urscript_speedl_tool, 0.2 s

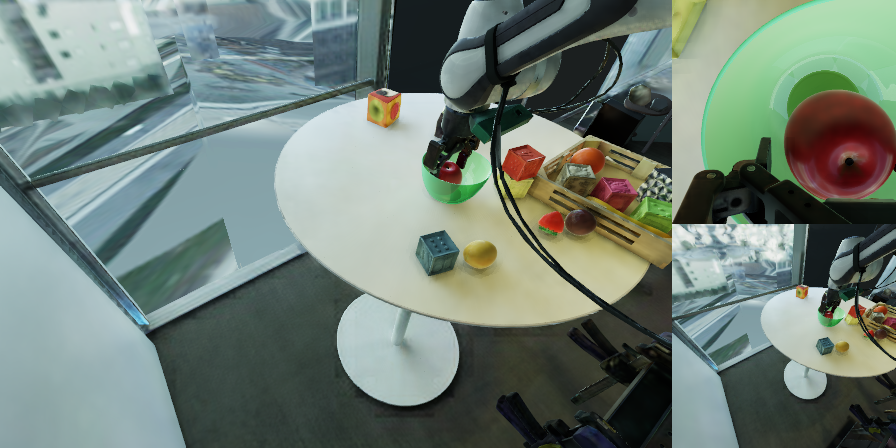R 257 462 619, 1 100 -2, -83 0 -56, 85. Camera 511, 0 71 70, 100 1 0

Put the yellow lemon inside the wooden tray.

speedl(in_tool([0.014, 0.006, -0.100, 0.00, 0.00, 0.00]), a=5)
rq_move(9)
